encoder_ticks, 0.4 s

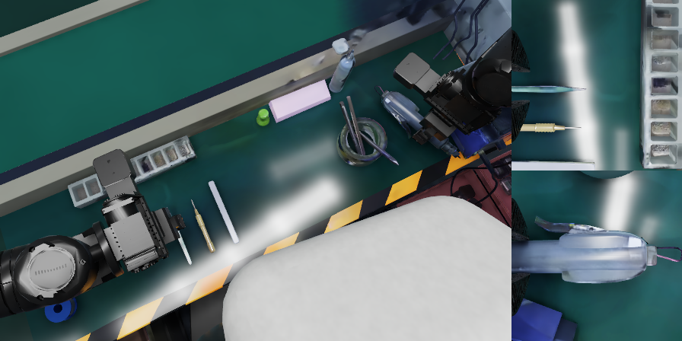R joints -99 -53 125 -101 -100 57 -24, 406 -349 40, 14 -19 -97, 64 -74 24, 31. L joints -79 81 -118 -152 135 -11 74, 219 230 102, 13 5 -99, 35 -94 0, 26. Camera 148 58 846, 23 -2 -97, -7 -100 0
923,1445,3468,903,913,2702,1775,31,1152,2973,707,324,3581,1923,2890,26

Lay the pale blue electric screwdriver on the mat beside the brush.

806,1350,3447,786,836,2800,1717,0,1152,2973,707,324,3581,1923,2890,27
